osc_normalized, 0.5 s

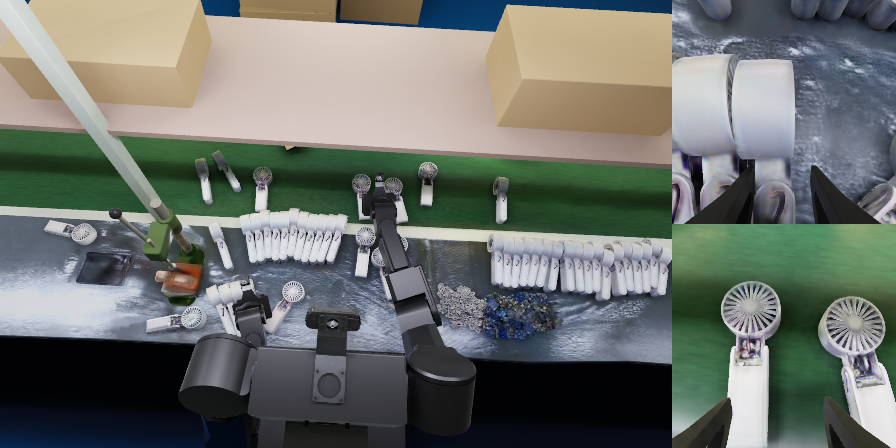R 637 -121 92, 71 7 -70, 11 -99 0, 57. L 270 242 49, 53 16 -83, 31 -95 1, 35. Camera -92 -1 1268, 47 1 -88, 5 -100 2

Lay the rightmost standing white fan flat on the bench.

[0.000, 0.000, 0.000, 0.000, 0.000, 0.000, -0.16, 0.001, 0.000, -0.024, 0.002, -0.001, 0.001, 0.28]
